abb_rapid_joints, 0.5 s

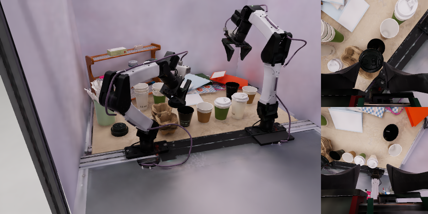R joints 6 96 123 -96 -5 -1, 295 -258 308, 32 12 -94, 15 -99 -7, 85. L joints -50 50 48 -45 3 4, 153 120 178, 41 -55 -73, -81 -59 -1, 74. Camera -779 419 675, 85 -20 -49, -23 -97 -1
T_ROB_R: MoveAbsJ [5.9,96.5,122.5,-95.6,-5.0,-1.5], vmax, fine, tool0;
T_ROB_R: g_MoveTo 85.1;
T_ROB_L: MoveAbsJ [-49.6,50.1,48.1,-44.8,2.5,3.6], vmax, fine, tool0;
T_ROB_L: g_MoveTo 73.7;

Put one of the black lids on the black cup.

T_ROB_R: g_MoveTo 85.4;
T_ROB_L: MoveAbsJ [-55.0,59.7,46.3,-33.7,-0.9,-0.2], vmax, fine, tool0;
T_ROB_L: g_MoveTo 71.6;
